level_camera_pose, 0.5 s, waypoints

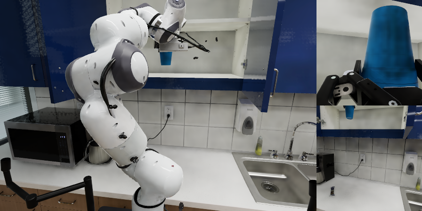R 45 -45 1052, -7 48 87, -99 5 -11, 82. Camera 759, 0 26 97, 100 0 0
R511489513493548587401505489082

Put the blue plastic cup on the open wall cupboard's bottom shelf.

R517497541492547588400500491082
